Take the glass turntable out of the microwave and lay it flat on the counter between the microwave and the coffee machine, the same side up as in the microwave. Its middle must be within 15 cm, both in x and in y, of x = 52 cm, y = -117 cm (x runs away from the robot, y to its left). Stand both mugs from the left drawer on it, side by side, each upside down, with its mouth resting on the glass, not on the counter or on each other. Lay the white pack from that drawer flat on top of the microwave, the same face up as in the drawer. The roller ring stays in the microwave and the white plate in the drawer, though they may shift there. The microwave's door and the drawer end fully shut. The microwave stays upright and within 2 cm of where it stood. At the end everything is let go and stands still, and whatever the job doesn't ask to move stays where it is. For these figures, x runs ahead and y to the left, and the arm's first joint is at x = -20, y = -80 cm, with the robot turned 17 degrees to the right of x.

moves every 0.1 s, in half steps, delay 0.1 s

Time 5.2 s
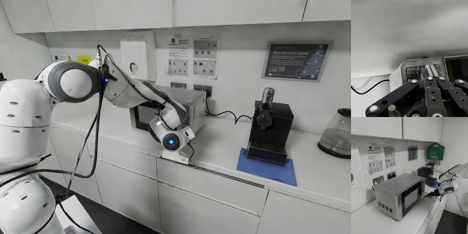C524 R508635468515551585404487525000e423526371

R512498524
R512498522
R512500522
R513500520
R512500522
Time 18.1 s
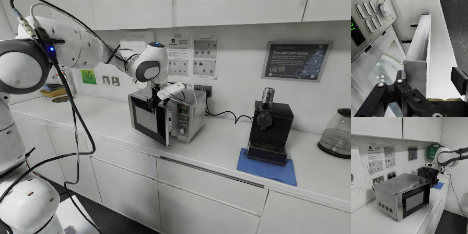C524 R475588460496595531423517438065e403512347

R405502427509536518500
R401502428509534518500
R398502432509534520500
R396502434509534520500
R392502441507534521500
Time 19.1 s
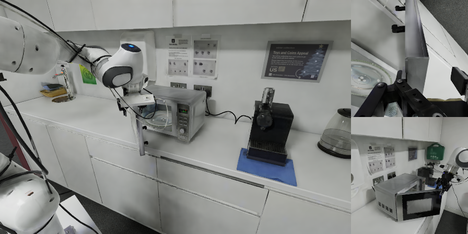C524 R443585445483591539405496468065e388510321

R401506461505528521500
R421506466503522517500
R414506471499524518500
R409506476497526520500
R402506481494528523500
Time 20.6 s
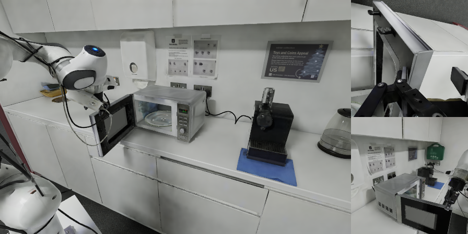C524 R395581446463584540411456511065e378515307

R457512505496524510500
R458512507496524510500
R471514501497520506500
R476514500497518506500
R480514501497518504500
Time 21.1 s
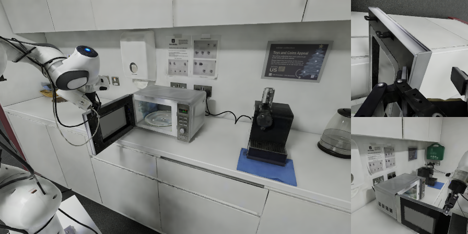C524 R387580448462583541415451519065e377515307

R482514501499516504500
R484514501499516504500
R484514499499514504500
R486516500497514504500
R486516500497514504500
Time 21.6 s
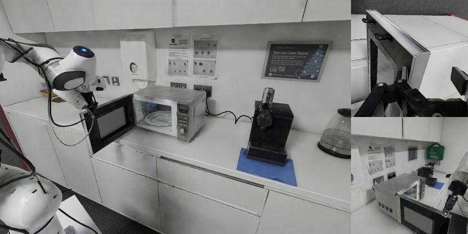C524 R383580450461582542417449524065e376515307

R488516500498514502500
R494516499500512502500
R499516496500510500500
R503516494500510500500
R505518495500508500500
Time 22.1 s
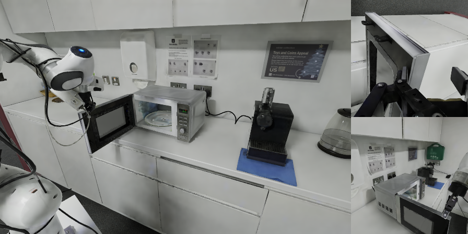C524 R381580450461582543419448526065e376515307

R503518494500508500500
R503514492500506500500
R501508492
R503502492
R503496494
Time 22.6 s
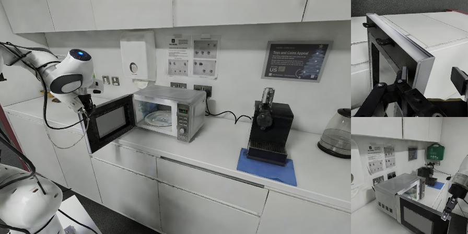C524 R381583450462582544420448529065e377515307

R503494496
R502496498
hold
hold
hold
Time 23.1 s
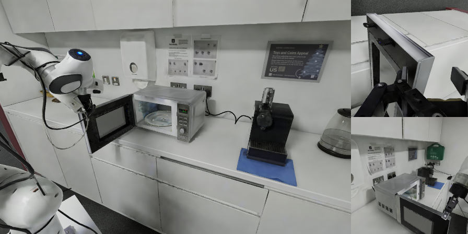C524 R382582450463581544420447529065e377516305

hold
R528504491500504498500
R556506481504508499500
R582506471506512499500
R578506473507510497500
R582506469509508495496
R587506468509508493500
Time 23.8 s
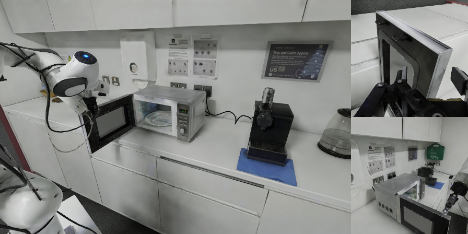C524 R392583447464579549423445533064e377517303

R595508465511510494500
R580508471509508495500
R581516477509512497495
R584524484510516500495
R583526490512518502500
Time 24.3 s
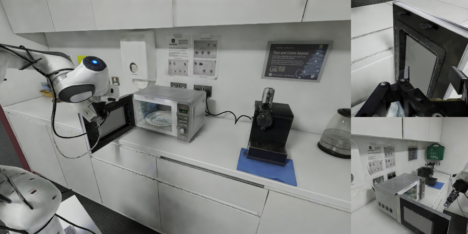C524 R407584442468577555426443536056e376518300

R581538502513524508494
R579546513514528513494
R572548520512526512495
R575556527512528514494
R578560531511530516494
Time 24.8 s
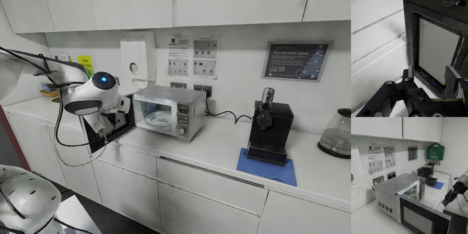C524 R420591443473569567439434543050e379517302

R572556532510526514494
R573560535510528514493
R575560537509528516493
R571554536510526514495
R576556541510528514495
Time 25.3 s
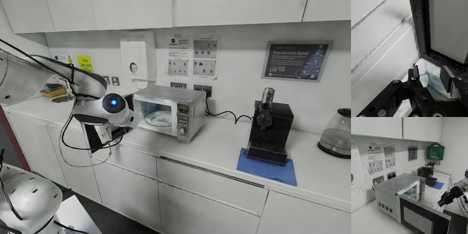C524 R431602446478561576457424549036e386513311

R581554548512530512495
R577550550512528510495
R577552562512526510500
R577552572515528509500
R572548577515526509500
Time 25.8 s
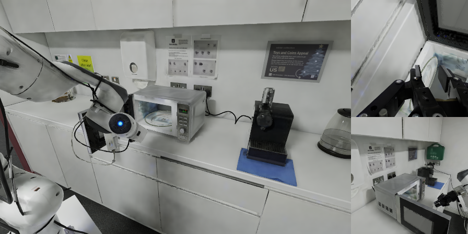C524 R442610452488552585476416548031e394510325

R566548588517524507500
R563548596519522507500
R563546604521522506500
R553538584516516503500
R553538584514518502500
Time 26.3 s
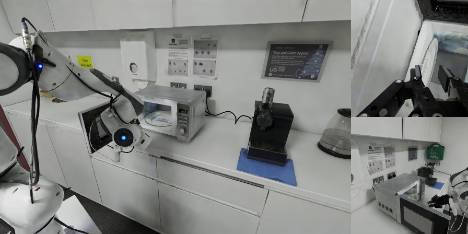C524 R450618464497541591490409541031e400511343

R554538588518520503500
R553536596520522503500
R546536585516516501500
R542536578514514500500
R539532571512514500500
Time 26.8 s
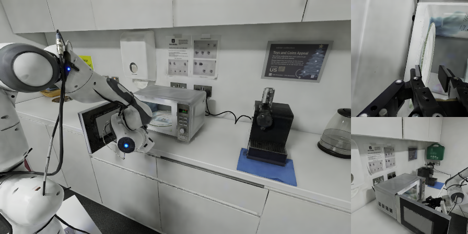C524 R456623476506532595498405532031e405514357

R536526565512514500500
R530522560510512500500
R525518553508508499500
R523516546508506499500
R522512540507506497500
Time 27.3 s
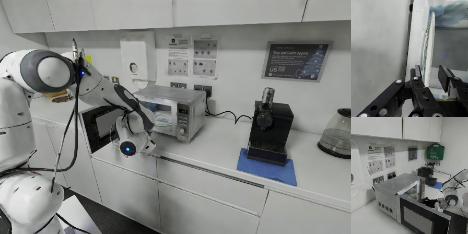C524 R460627484512527596503404527031e407518366

R520512538507506497500
R518510536507506497500
R516510535507506497500
R515510531507506497500
R514508527505504497500
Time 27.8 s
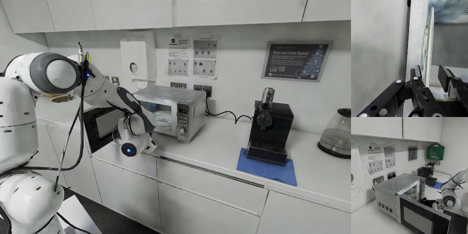C524 R462628487515524596505403524031e408520370

R510506522
R511504518
R509502518
R509502518
R508502515
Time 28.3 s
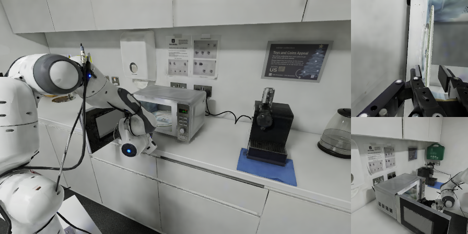C524 R462628489516523596505403523031e409521371

R507504509
R508502503
R506500499
R505498497
R503496496
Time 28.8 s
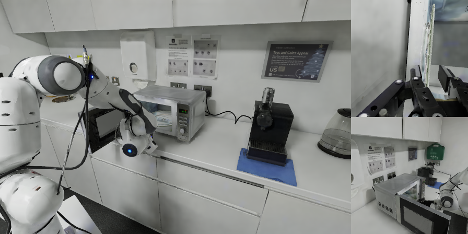C524 R463629490516523596504403522031e409522373

R498498498
R496498499
R496498499
hold
hold
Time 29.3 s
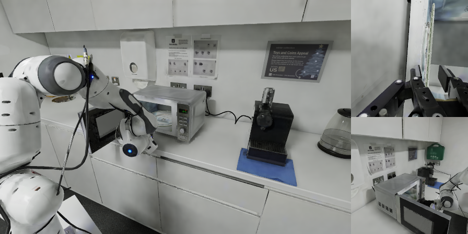C524 R463629490516523596504403522031e410522373

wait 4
R502498511
R504500523
R506500534
R507506542
R506512536
R508518534
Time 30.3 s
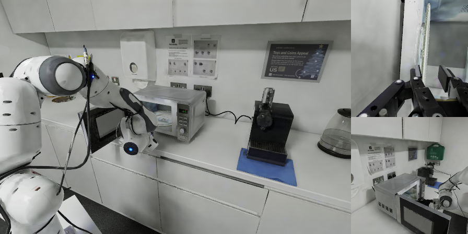C524 R463627494516520597503402520031e410522374

R509520530494502501500
R510520526493504503500
R510518526495502503500
R508516526
R507516521
